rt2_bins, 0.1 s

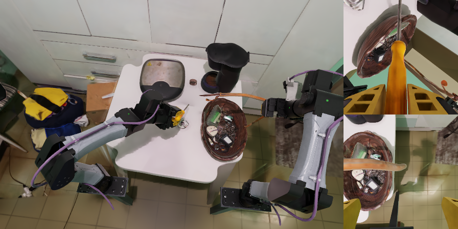R 273 -361 311, 44 0 -90, -1 -100 0, 93. L 269 6 213, 38 -74 -56, 67 -20 72, 20. Camera -138 8 965, 48 3 -88, 9 -100 1

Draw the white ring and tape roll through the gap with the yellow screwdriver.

0 128 128 128 128 128 128 0 128 128 128 129 128 128 255
